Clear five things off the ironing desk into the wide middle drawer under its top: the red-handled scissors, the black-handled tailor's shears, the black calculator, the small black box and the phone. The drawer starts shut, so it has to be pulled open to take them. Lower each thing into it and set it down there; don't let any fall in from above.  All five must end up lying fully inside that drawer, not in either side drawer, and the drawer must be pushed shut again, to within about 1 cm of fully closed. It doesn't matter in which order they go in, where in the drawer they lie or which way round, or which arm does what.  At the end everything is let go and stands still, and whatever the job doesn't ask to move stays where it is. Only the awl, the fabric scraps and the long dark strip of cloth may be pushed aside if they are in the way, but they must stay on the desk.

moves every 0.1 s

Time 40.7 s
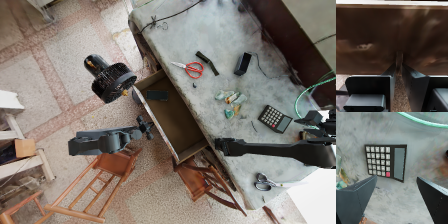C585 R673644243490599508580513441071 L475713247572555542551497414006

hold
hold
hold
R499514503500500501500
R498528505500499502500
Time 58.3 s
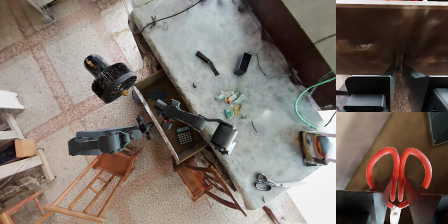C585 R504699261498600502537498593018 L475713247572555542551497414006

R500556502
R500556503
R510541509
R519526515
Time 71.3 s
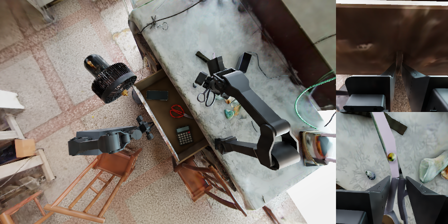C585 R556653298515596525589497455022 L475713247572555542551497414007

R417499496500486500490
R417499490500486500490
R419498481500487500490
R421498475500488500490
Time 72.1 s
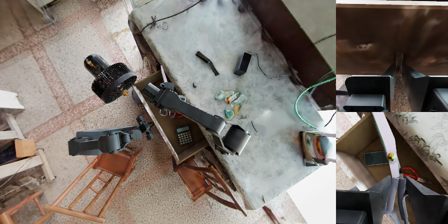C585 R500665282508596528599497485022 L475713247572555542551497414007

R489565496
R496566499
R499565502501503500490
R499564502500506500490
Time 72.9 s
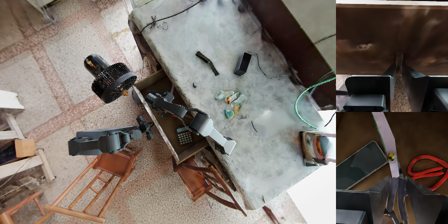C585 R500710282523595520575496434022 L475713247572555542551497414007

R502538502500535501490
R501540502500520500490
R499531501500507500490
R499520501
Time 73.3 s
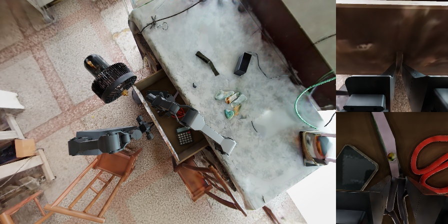C585 R501724282527595514555497417022 L475713247572555542551497414007

R499508501
hold
R499498500500499500516
R500499501500500500516
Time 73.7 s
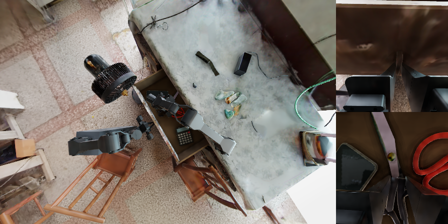C585 R501725283527595514555497417031 L475713247572555542551497414007

R500499500500500499515
hold
hold
hold
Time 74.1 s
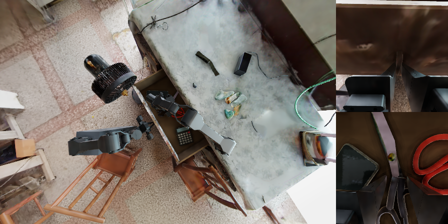C585 R501724283527595514555497417036 L475713247572555542551497414007

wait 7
R500485500
R501471500
R502450499
R502438499
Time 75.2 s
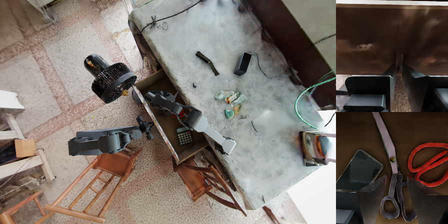C585 R501711283527595515555497417036 L475713247572555542551497414007

R503431498500500501500
R503430498
R503430498
R502429499
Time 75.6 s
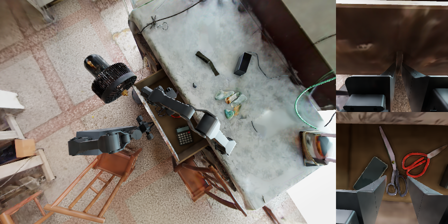C585 R501682283527595515555497417036 L475713247572555542551497414007

R505429500500499501500
R509431502
R525441511498496501533
R537449520496494502533
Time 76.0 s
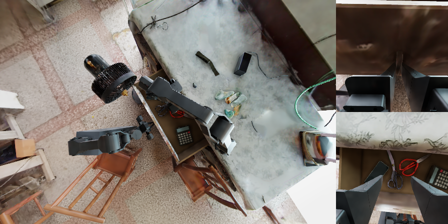C585 R507656286525596514558497419061 L475713247573555542551497414007

R553470525494492502519
R559484527495491503500
R566495522495489502500
R566498520496489503500
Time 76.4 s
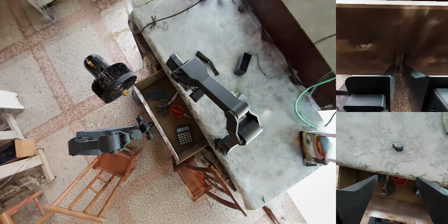C585 R531650295519598508568493427069 L475713247573555542551497414007

R567499519497489503500
R566498520499488503500
R565497524500488503500
R564496528501489502500
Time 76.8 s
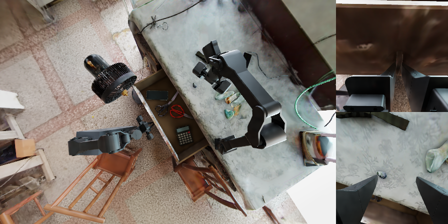C585 R558649304512599508579495439069 L475713247572555542551497414007

R561497532501489501500
R560496536502489501500
R557496538503490500500
R557496540503491499500
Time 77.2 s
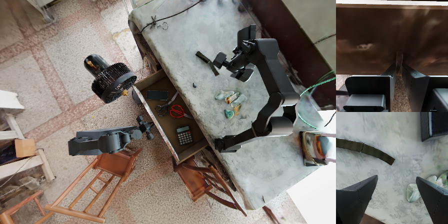C585 R582648318509599513587498451069 L475713247573555542551497414007

R558496538503492499500
R561496535503492498500
R560496529503492498500
R558497524503493497500
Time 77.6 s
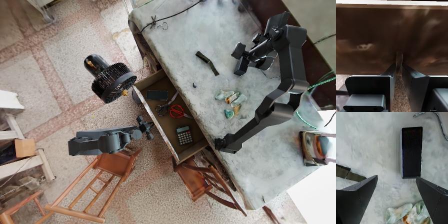C585 R607647331509598517592498460069 L475713247573555542551497414007

R543497516503494498500
R531498510502496499500
R514499505
R504500502
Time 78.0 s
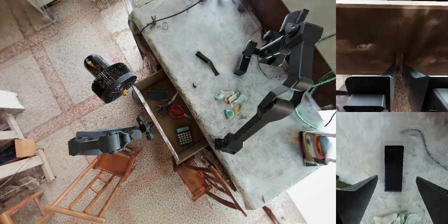C585 R618647335509598520594498465069 L475713247573555542551497414007

hold
hold
hold
hold
R499513501497499501500
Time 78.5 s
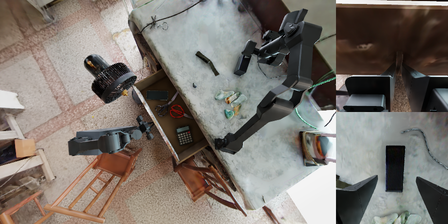C585 R617647335509598520594498465069 L475713247573555542551497414007

R499524504494498501500
R500532505494499501500
R501532505497499501500
R501528504
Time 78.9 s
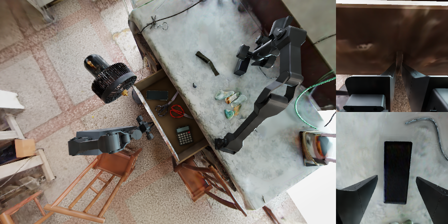C585 R617659336507599514594498466069 L475713247573555542551497414007

R501525503
R501519503
R501515502
R500508501
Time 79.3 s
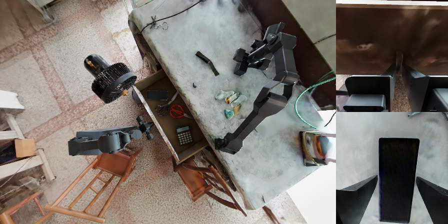C585 R617666337507599514594498466069 L475713247573555542551497414007

R500503500
R500500500500500499460
R500500500500500500460
R500500500500500500460
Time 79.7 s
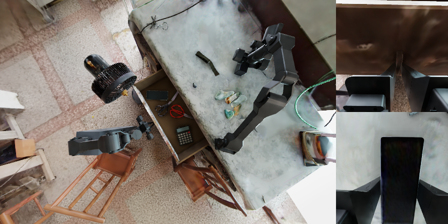C585 R617667337507599514594498467045 L475713247573555542551497414007

R500499501500500500460
R501500500500500500460
R500500500500500500460
R499491495
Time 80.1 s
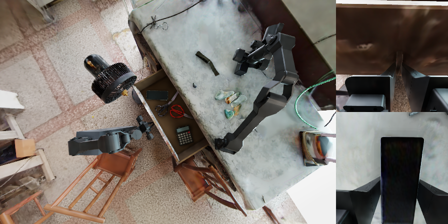C585 R617666337507599514594498467045 L475713247573555542551497414007

R497480492
R496467488
R496460487
R497463488
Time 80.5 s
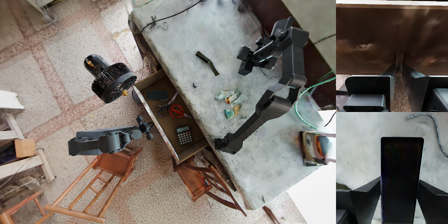C585 R616654333507599513594498467045 L475713247573555542551497414007

R497470490
R499485495
R500494499
hold
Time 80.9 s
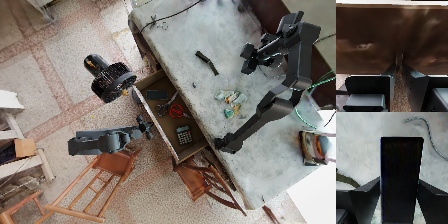C585 R615648331507599514594498467045 L475713247573555542551497414007

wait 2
R489500488500498500490
R480501476500496500490
R467503460500493500490
R460503449500491500490
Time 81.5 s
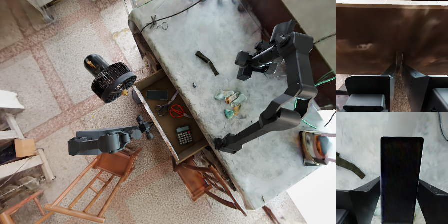C585 R606648319506599514596498473045 L475713247573555542551497414007

R451504447500486500490
R447503451500482500490
R439502462500476500490
R433502471500472500490
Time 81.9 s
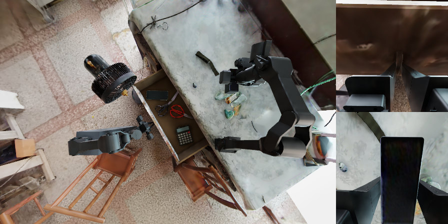C585 R584648302502599515600498500045 L475713247573555542551497414007

R429501481500469499490
R427501485500467499490
R428500482500466500490
R430501476500466500490
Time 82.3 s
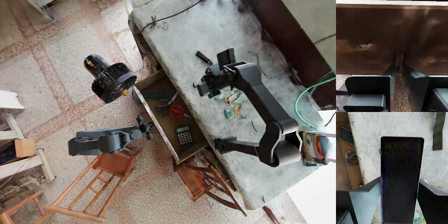C585 R555649295496599514589498545045 L475713247573555542551497414007

R434501469500467500490
R436501463500467500490
R441501456500466500490
R445501451500466500490
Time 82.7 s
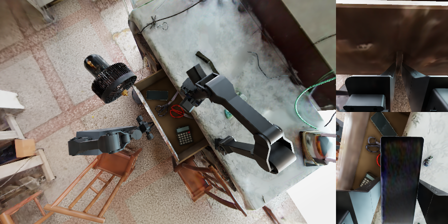C585 R530649281490599510559498581045 L475713247573555542551497414007

R451501445501466500490
R454501441501466500490
R463510440500466500490
R468518440500468501490
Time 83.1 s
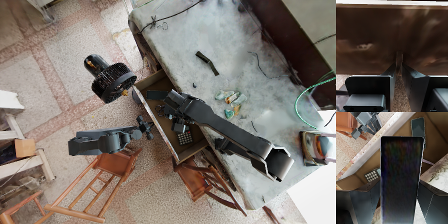C585 R512652258486599504515498599045 L475713247573555542551497414007

R480535457500477501490
R487547474500485500490
R494556490500494500490
R497559497
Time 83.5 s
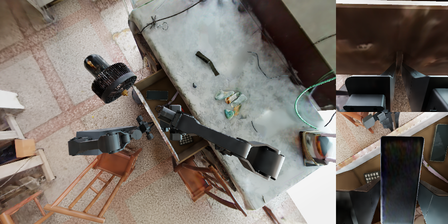C585 R508671248484599501497498600045 L475713247573555542551497414007

R499559501
R499559501
R499559501
R498560500
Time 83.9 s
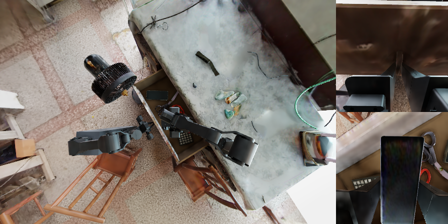C585 R508695248484599501497498600045 L475713247573555542551497414007

R498559500
R499558501
R499547500
R498537501
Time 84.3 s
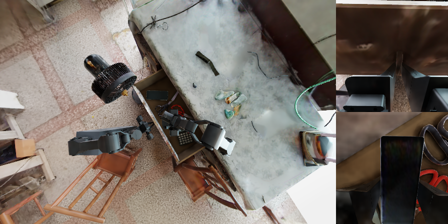C585 R508716248484599501497498600045 L475713247573555542551497414007

R498524501
R499517500
R499508500
R500503500
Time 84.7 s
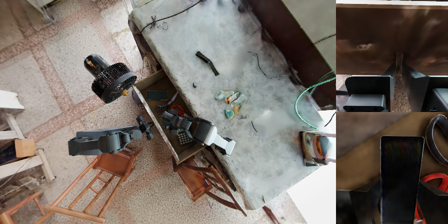C585 R508721248484599501497498600045 L475713247573555542551497414007

R500500501500500500516
R500500500500500499516
R499500500500500500515
hold
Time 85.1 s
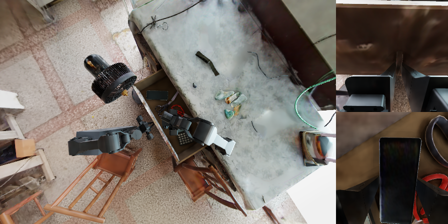C585 R507721248484599501497498600059 L475713247573555542551497414007

hold
hold
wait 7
R501486499
R501472499
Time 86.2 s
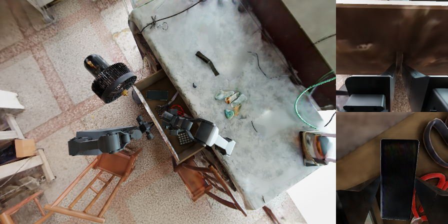C585 R507718248484599501497498600059 L475713247573555542551497414007

R502454499
R502443499
R501436499
R503434499
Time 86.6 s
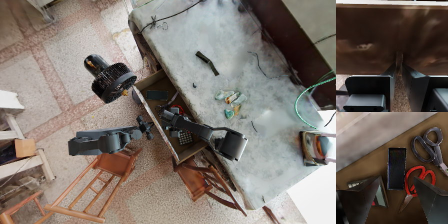C585 R508695248484599501497498600059 L475713247573555542551497414007

R502432499
R501432499
R502437500
R501441500
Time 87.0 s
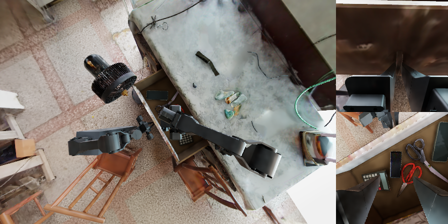C585 R508669248484599501497498600059 L475713247573555542551497414007

R501455499
R501468499
R501486500
R500495500
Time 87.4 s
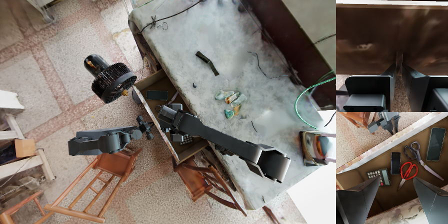C585 R508658248484599501497498600059 L475713247573555542551497414007

hold
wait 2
L511499507
L521498513501500498494
L536497521502500496494
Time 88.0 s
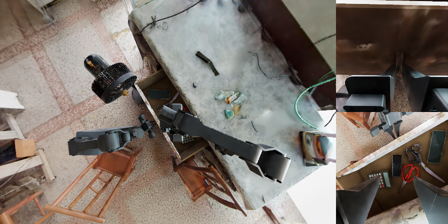C585 R508658248484599501497498600059 L480713250573554542551497414006

L541498524502500496494
L546497528503500496494
L546497528503500496494
L548496528502500497494
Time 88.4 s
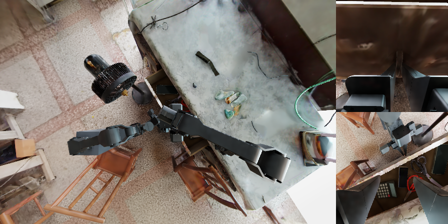C585 R508658248484599501497498600059 L498712260575549544551497414006

L548496527502500497494
L547497528502500497494
L547496528502501498494
L545496526
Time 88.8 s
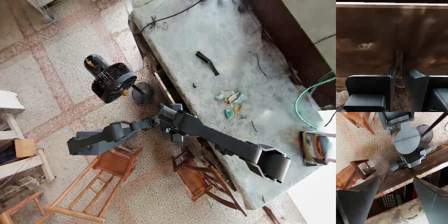C585 R508658248484599501497498600059 L516712271577547544551498414006

L543496525501500499494
L535496520
L527497516
L519498510
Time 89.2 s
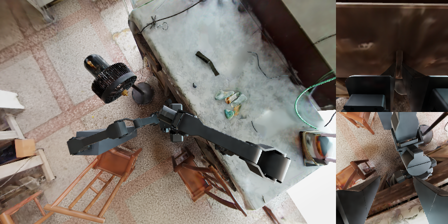C585 R508658248484599501497498600059 L528712278577546545552498414006

L514497508
L511497506
L511498505
L507498503
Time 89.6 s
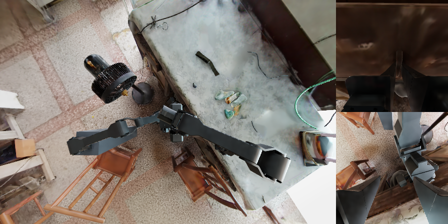C585 R508658248484599501497498600059 L532712281576546545552498414006

L503498501
L501498500500500499524
L502498500500500499524
L501499499500501499520
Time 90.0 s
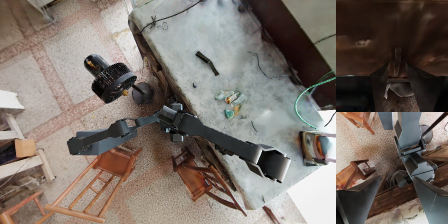C585 R508658248484599501497498600059 L533713280577547544551497414030

L501497501
L501497501
L501497501
L501498502
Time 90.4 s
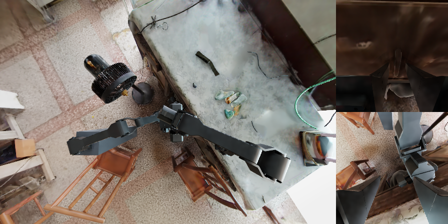C585 R508658248484599501497498600059 L533713280577546544551497414030

hold
hold
hold
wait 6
L487499492
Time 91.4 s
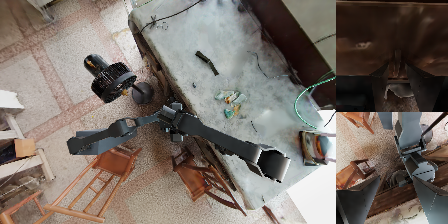C585 R508658248484599501497498600059 L532713280577546544551497414030

L474498485
L461497476500500501500
L455493472
L451494471
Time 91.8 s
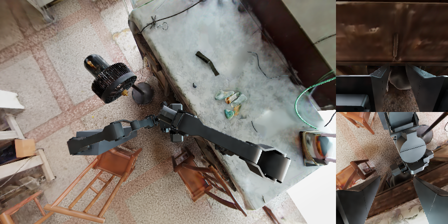C585 R508658248484599501497498600059 L517711271577547543550497414030

L452494471500501501500
L462495477
L472496484
L487497492
